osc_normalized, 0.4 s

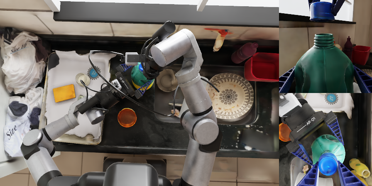R 484 -49 473, -1 37 -93, 100 4 0, 34. L 484 -50 378, 59 -79 20, -80 -60 0, 100. Camera 262 -44 1442, 12 1 -99, 4 -100 0

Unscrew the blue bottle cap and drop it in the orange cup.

[-0.265, -0.157, -0.022, -0.033, -0.006, 0.025, 1.00, 0.000, 0.000, 0.002, -0.017, 0.002, -0.002, -1.00]
